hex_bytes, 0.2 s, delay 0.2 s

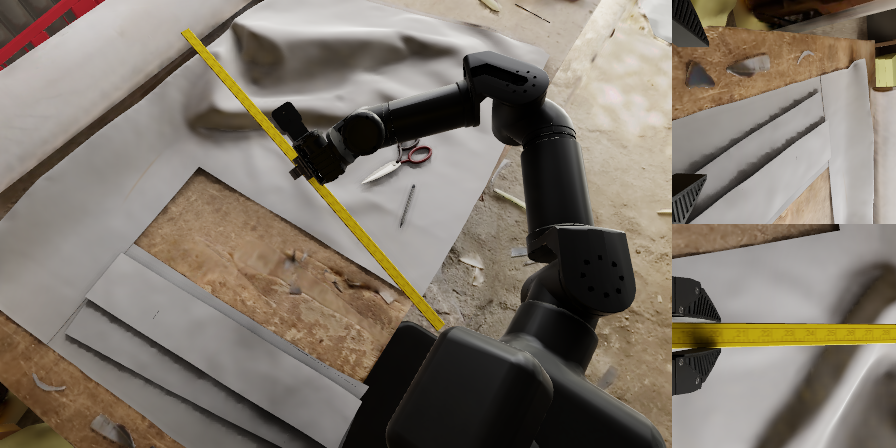R -79 917 522, -24 89 38, 77 -6 64, 25. L -306 907 -137, -52 59 62, 75 -3 66, 108. Camera 1034, 0 93 38, 100 0 0

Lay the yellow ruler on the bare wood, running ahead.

71163B7FF89A7C4742FFF800800800800800800000
